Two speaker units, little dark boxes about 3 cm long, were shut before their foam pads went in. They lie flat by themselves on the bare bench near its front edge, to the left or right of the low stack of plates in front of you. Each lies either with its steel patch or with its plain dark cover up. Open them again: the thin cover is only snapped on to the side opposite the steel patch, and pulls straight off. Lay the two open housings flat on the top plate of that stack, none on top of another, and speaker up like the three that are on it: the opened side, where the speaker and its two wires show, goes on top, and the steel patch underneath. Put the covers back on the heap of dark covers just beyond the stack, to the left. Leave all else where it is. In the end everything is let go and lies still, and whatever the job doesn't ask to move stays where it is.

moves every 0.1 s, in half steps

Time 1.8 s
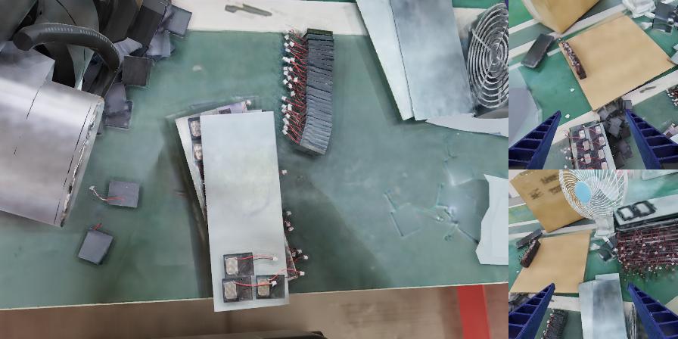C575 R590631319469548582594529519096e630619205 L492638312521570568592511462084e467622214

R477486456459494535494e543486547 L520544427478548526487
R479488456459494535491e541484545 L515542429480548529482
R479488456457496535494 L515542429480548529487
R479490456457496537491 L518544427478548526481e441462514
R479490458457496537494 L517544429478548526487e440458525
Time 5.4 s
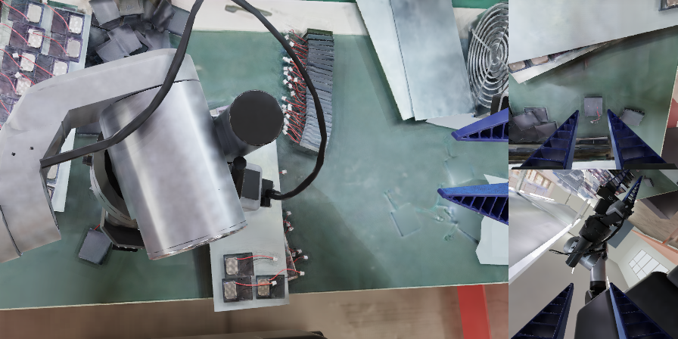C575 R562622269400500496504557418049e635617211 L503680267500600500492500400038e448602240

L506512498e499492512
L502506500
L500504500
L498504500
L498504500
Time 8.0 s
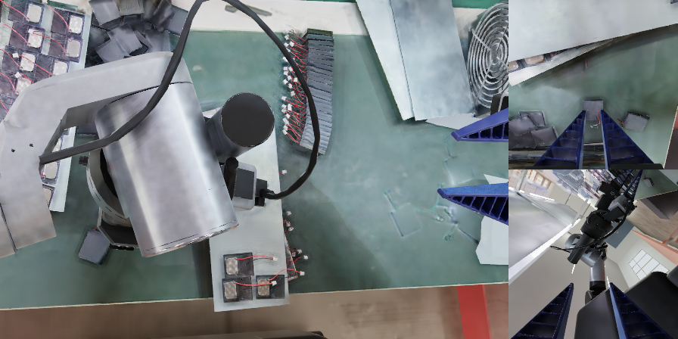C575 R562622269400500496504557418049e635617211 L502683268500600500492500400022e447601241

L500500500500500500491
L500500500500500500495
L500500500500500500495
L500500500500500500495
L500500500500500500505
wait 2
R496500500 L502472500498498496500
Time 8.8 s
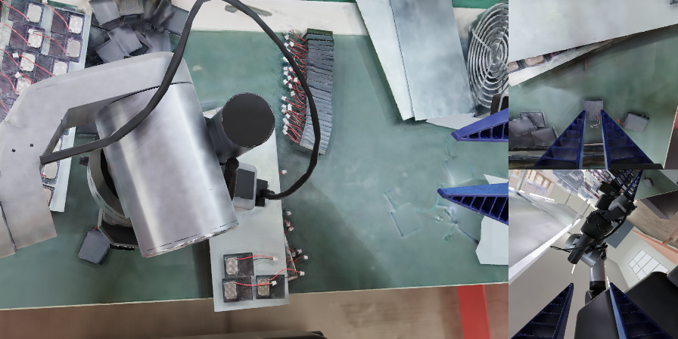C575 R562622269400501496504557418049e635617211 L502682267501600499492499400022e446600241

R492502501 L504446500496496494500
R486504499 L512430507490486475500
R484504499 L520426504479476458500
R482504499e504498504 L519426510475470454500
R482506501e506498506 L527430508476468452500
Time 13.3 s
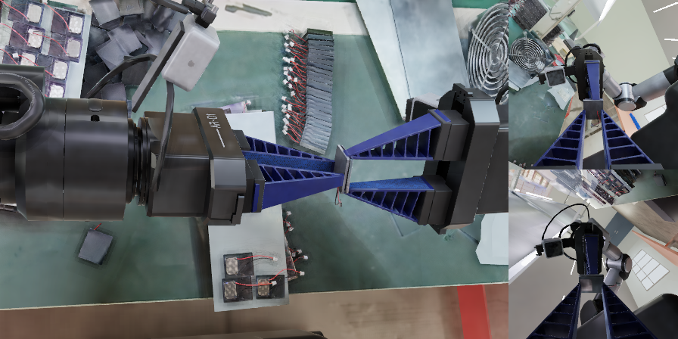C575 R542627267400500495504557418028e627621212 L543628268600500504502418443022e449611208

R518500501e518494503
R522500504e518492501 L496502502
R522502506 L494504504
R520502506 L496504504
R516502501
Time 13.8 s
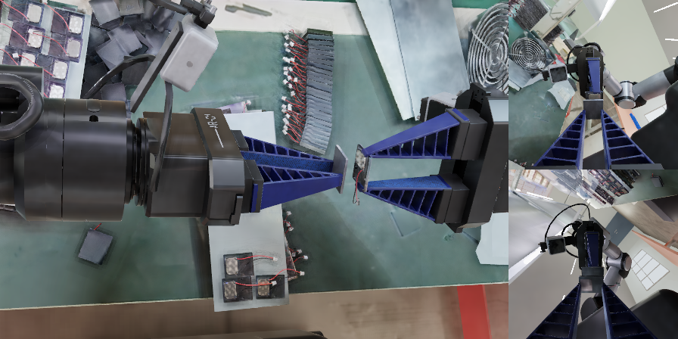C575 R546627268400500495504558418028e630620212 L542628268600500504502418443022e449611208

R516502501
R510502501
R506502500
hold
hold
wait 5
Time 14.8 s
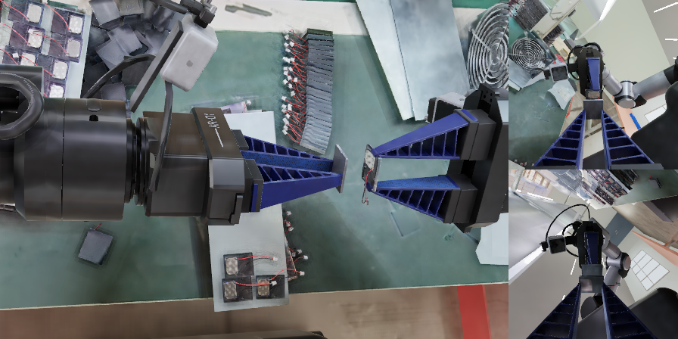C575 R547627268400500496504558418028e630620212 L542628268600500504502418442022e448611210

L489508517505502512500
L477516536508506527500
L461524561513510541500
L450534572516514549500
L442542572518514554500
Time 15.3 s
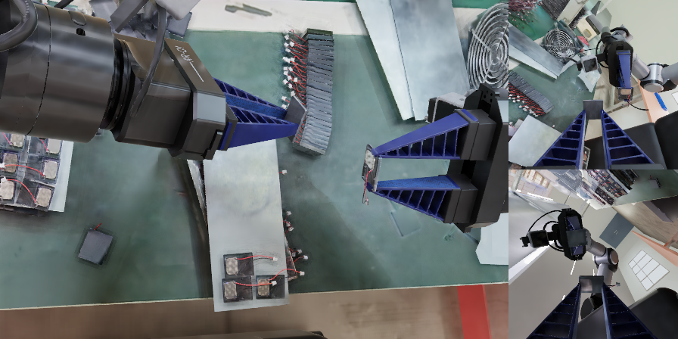C575 R547627268400500496504558418028e630620212 L533635280595532498523429434022e442603224

L441546568518514556500
L441550564516514555500
L439550562516514553500e509466571
L437554559516514553500e515472563
L441552560516514553500
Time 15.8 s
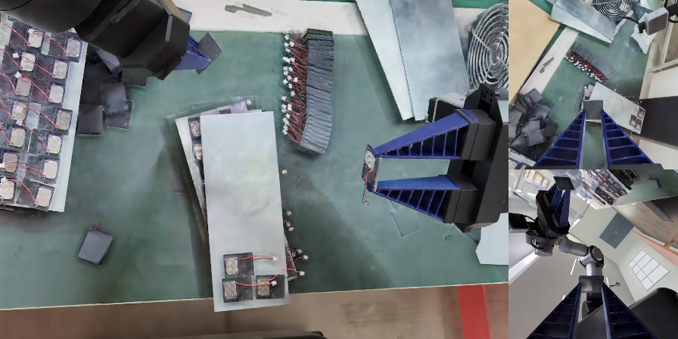C575 R548627268400500496504558418028e630620212 L516649297566575497543458420022e442592243

L444558556516514555500
L448564552516514553500
L457576541516514553500
L463584535516514553500
L481576519511512545500
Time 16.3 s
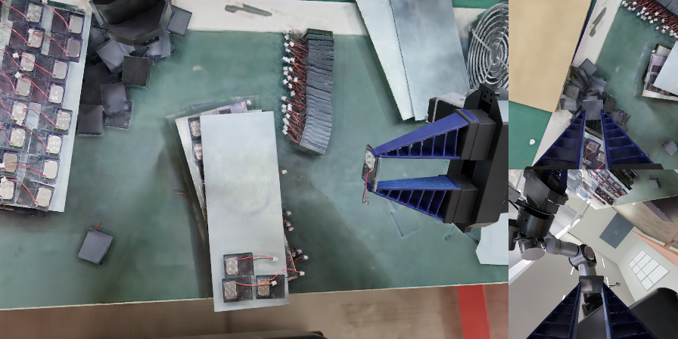C575 R548627268400500496504558418028e630620212 L503668310523597505546494411022e450590255

L491564509507510537500
L498548502504506520500
L500538498501502508500e518522497
L498520498e508518495
L504508494
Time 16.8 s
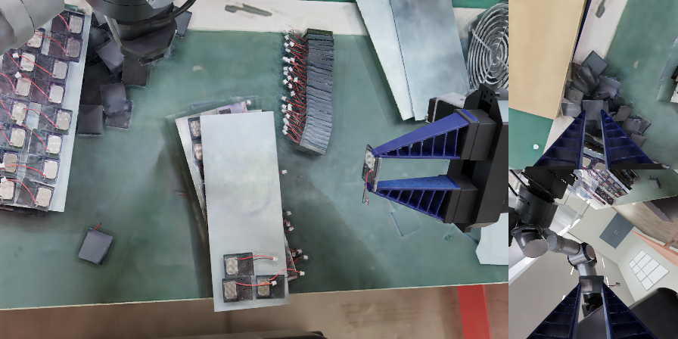C575 R548627268400500496504558418028e630620212 L502677311510599508543503410022e457594258

hold
L502502498
hold
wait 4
L500500498500500500514
L500500498500500500514
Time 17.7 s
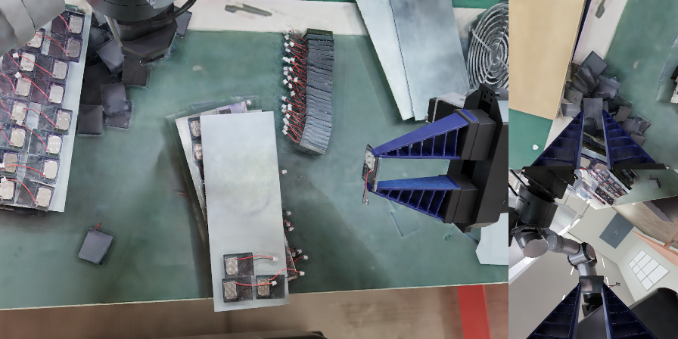C575 R548627268400500496504558418028e630620212 L502677311510599508543503410030e457594258

L500500500500500500510
hold
hold
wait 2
L502474498499498492500
L504448494495496484500
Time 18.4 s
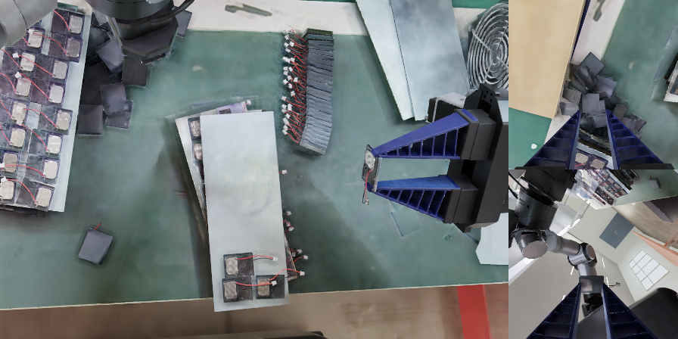C575 R548627268400500496504558418028e630620212 L503674310514599506544500410035e455593257

L513422485490492467500
L526410472486490451500
L535414465486486445500
L546422455486486445500
L554434444484486447500
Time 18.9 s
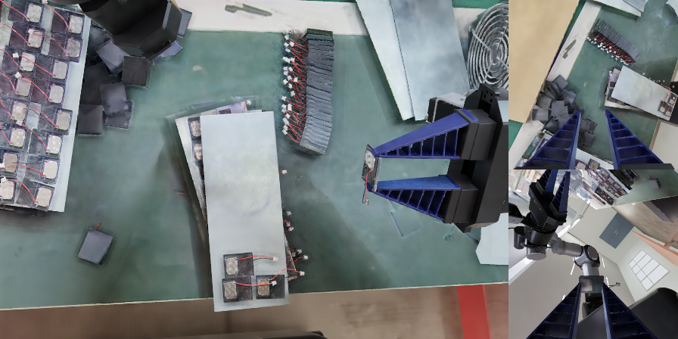C575 R548627268400500496504558418029e630620212 L513653300556583498546467417035e444592247

L557440442484486447500
L559444436482486444506e489544429
L557444438484486445506e498552424
L561446436484486445505
L561448436484486445500
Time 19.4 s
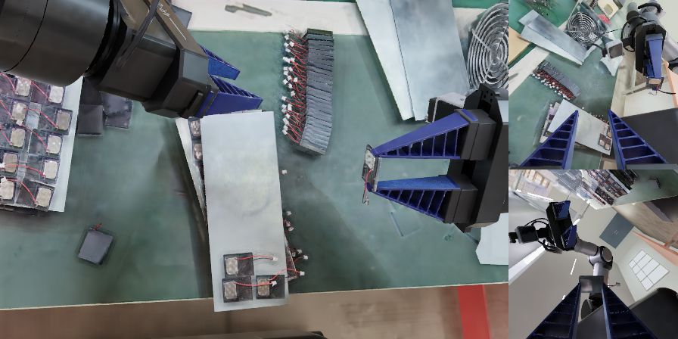C575 R548627268400500496504558418029e630620212 L528637285589545497530436430041e443602229

L561452432482488444500
L561456430482486444500
L553468440485488455500
L542478449487490465500
L529486466492494475500
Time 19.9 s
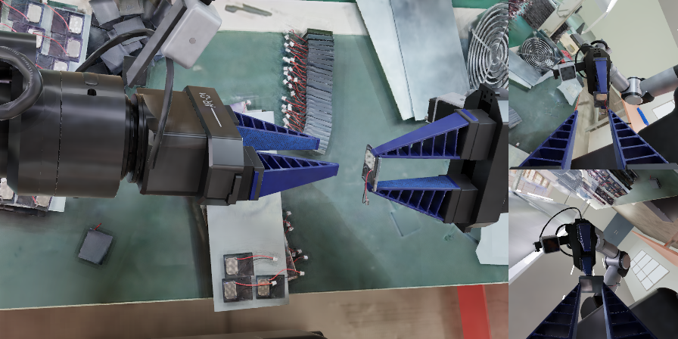C575 R548627268400500496504558418029e630620212 L542629270600506503507420441042e450613210

L520492473495496482500e531520464
L523496490497498490500e525516484
L526500498
L524500502500500500495
L522498500500500500495
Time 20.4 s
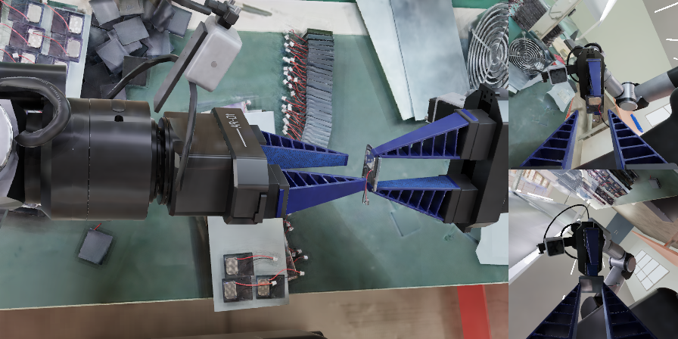C575 R548627268400500496504558418029e630620212 L547628268600500505503418443039e455616207

L516498499500500500493
L512498499
L506498498500500500491
L504498498500502500491
L502498498500502500491
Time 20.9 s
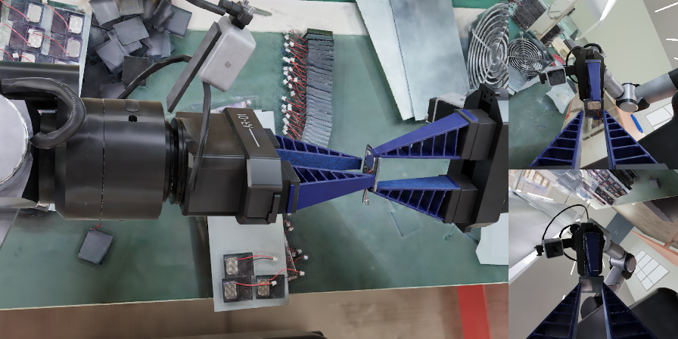C575 R548627268400500496504558418029e630620212 L549628268600500504503418443026e456616207

L502500500500500500491
L500500500500500500491
L500500500500500500491
L500500500500500500495
L500500500500500500495
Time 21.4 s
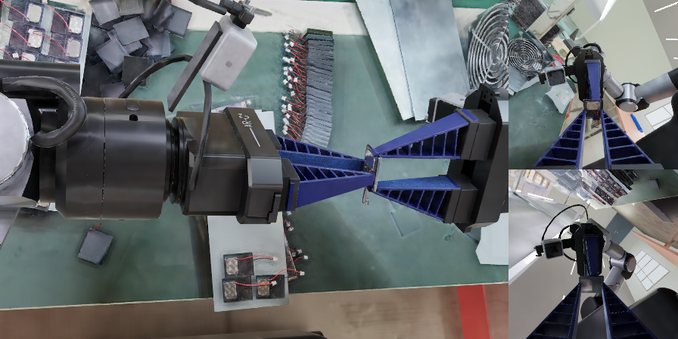C575 R548627268400500496504558418029e630620212 L549628268600500504503418443022e456616207

L500500500500500500495
L500500500500500500505
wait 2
R500500500500500500515
R500500500500500500515
R500500500500500500511
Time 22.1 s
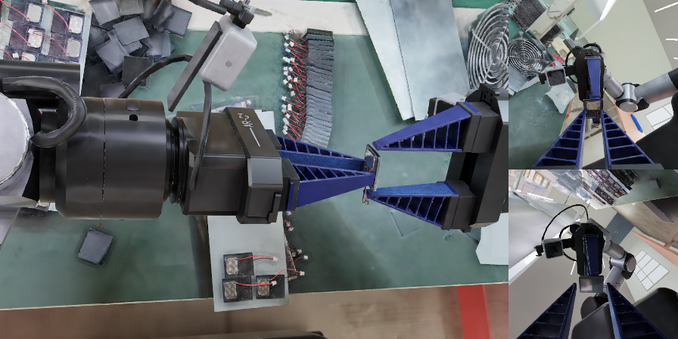C575 R548627268400500496504558418042e631619212 L549628268600500504503418443022e456616207

hold
hold
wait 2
R518500501 L496500500
R536500501 L492500499
R552496502 L488512503495496512500
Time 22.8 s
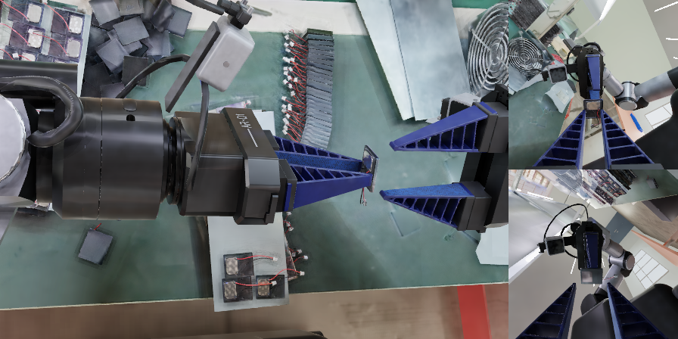C575 R552626268400500495504558418042e633618212 L548628268600502505504418443022e454615207

R556490498 L486524505492490523500
R560488497 L481532507487486535500
R561488495 L477540508483484543500
R550490498 L477540512484486547500
R540492499 L481538513484486547500
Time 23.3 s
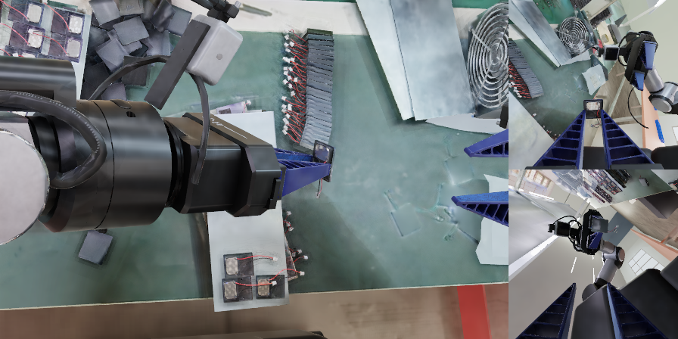C575 R566623267400500495504558418042e639615210 L542640271591540515542419460022e444607209

R528494498 L483536517484486547500
R520498500e524484502 L485536515484486547500e494492556
R510500501e524484504 L485538517484486547500e513508563
R502504498 L489538517485486545500
L489540517482486547500
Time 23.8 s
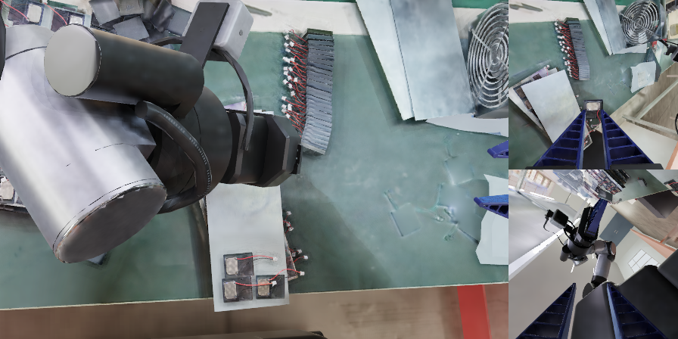C575 R570622267400500496504558418042e643612210 L536652276561577517579441482022e445605225

L491540515482486547500
L493544514482486547500
L493548512482484549500
Re512492503 L493550510482484549500
Re514490503 L494550506482484549500
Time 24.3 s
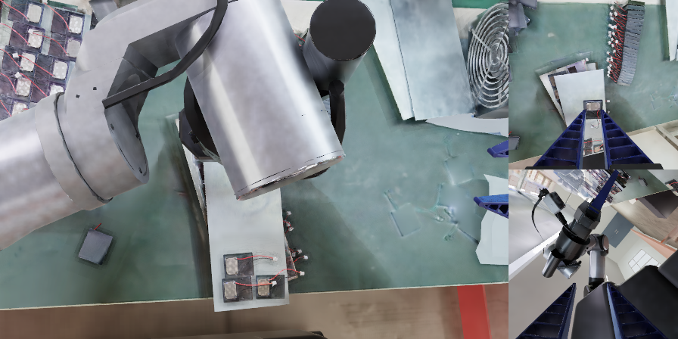C575 R570622267400500496504558418042e644611210 L533664278520598508598480503022e462608247

L496542504485488541500
L498534504487490533500e555474562
L498530504492492519500e525468546
L498526506497498508500
L498516500
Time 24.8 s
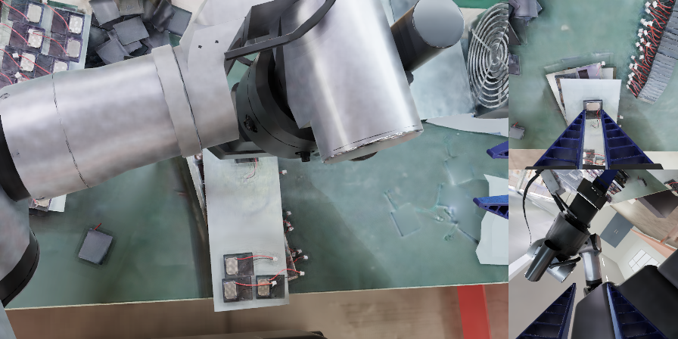C575 R570622266400500496504558418042e645611211 L532672279500600500599500511022e473605257

L500504502
hold
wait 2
L502504500
L502510500
L500508498
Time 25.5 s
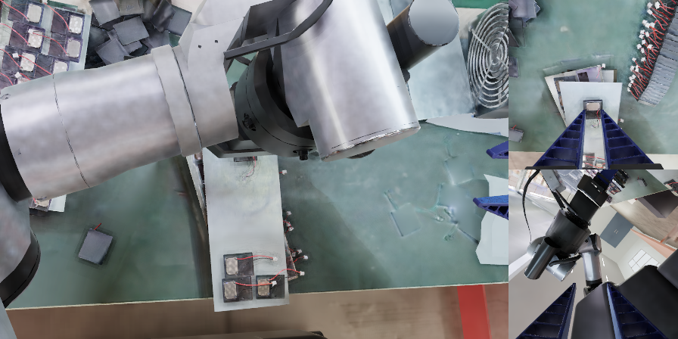C575 R570622266400500496504558418042e645611211 L533673279500600500599500511022e473605258

L500506498e490476519
L500506500e488470525
L494504506
L496504500
L498506500
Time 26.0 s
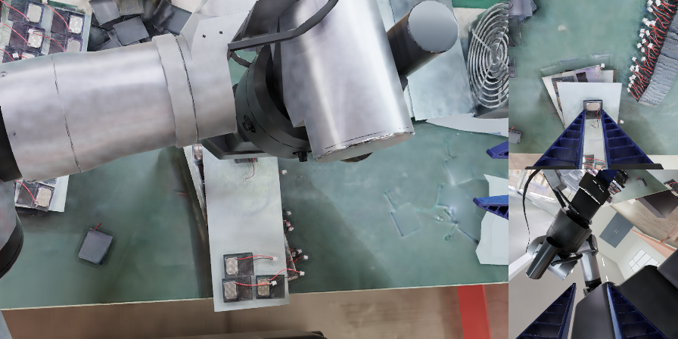C575 R570622266400500496504558418042e645611211 L533674279500600500599500510022e472602260

L500500500
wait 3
L500500500500500500515
L500498500500500500515
L500498500500500500510
Le495490508
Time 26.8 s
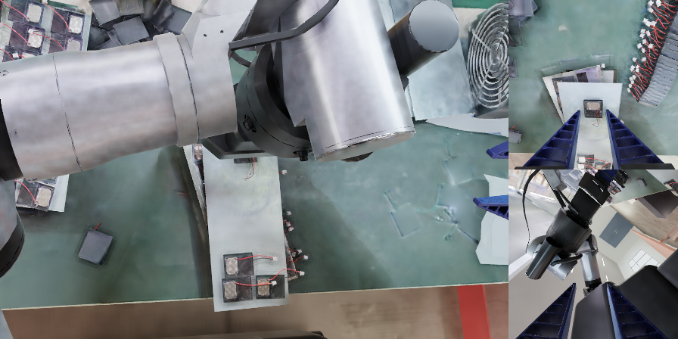C575 R570622266400500496504558418042e645611211 L533674279500600500599500511036e472601261

Le495490508
hold
hold
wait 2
R488500505 L498478498500506498500
R475500508 L496454496500510498500
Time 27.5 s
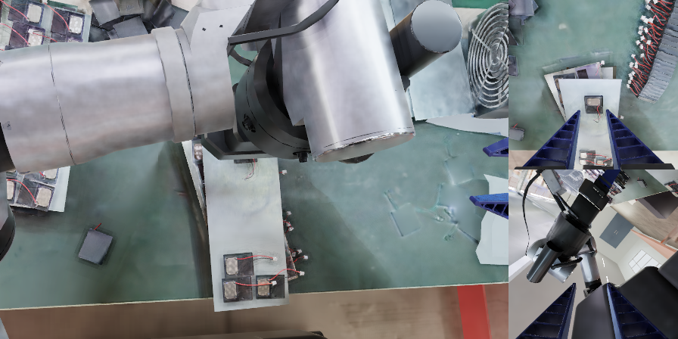C575 R568623267400500496504557418042e644611211 L533671278501600500600499508036e470599262

R467496510 L492448497504532494500
R465496509 L488454495507554490505e461452517
R473496506 L481464487509560493506e453448512
R482496505 L475468484508560495500
R490498503 L470478476506560496500
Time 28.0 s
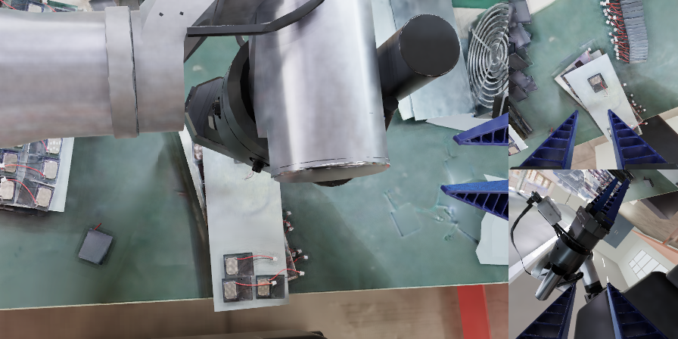C575 R562622269400500496504557418042e642613213 L528661276507600503592495460041e461589264

R494498500 L466484477508560497500
L464492471508562499500
L464498471508560501500
L462504469506560502506
L462506471504560502506
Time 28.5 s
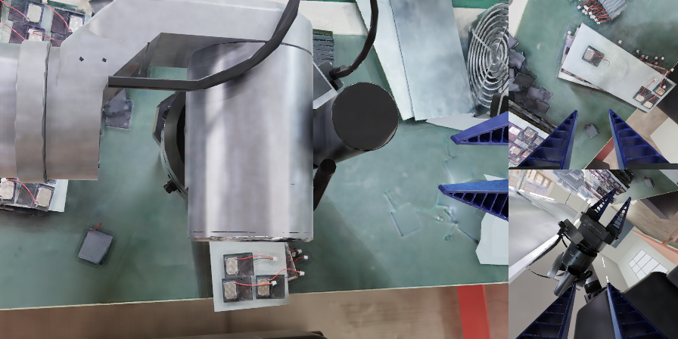C575 R562622269400500496504558418042e642613213 L518660269510599505555499417045e450583260

L462508471504560504505
L460510471504560506500
L460510469504560506500
L462510471502558506500e477492480
L462514469499560510500e483496483
